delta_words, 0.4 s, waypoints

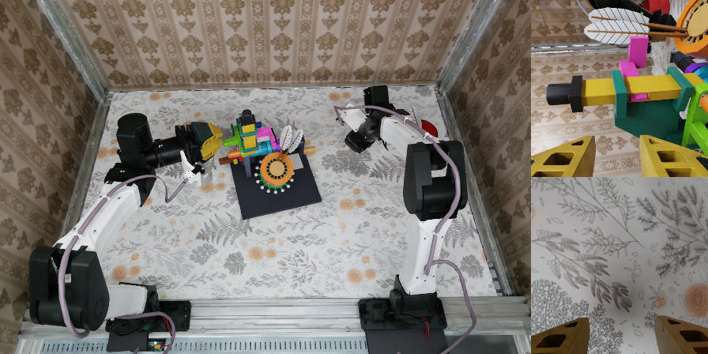R 255 910 659, -8 88 47, 67 -30 68, 41. L -125 687 499, 90 15 42, -14 99 -6, 26. Camera 965, -2 87 50, 100 2 0

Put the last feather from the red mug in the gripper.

R right 31 up 25 away 9 tipaway 1 cw 22 tipright 7 open 1 L right 0 close 1
